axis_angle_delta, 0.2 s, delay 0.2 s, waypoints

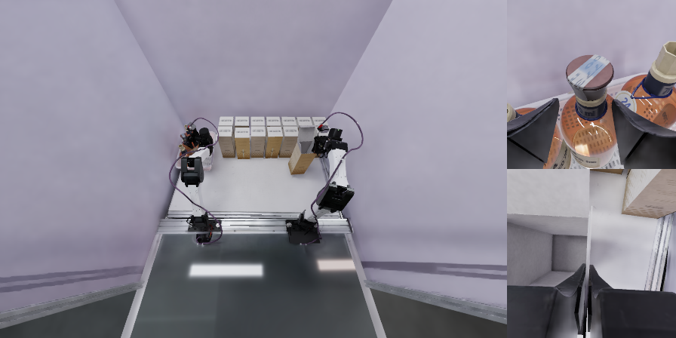R 413 -381 257, 72 9 -69, 10 -99 -2, 3. L 535 468 209, 28 96 -1, 96 -28 -1, 61. Camera -165 11 956, 53 -1 -85, 0 -100 1

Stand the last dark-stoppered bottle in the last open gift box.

right position: -1.0 6.6 0.7; rotation: -0.12 -0.86 -0.49 2.7; gripper: 0.1
left position: 1.3 2.5 -1.1; rotation: 0.07 0.12 -0.99 1.6; gripper: 3.3
